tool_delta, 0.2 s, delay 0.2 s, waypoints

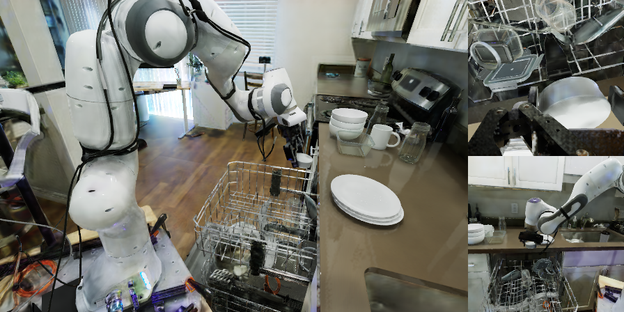R 253 427 750, 36 93 -8, 46 -11 88, 72. Camera 484, 1 48 88, 100 -2 0

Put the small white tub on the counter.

R468550525499498496460
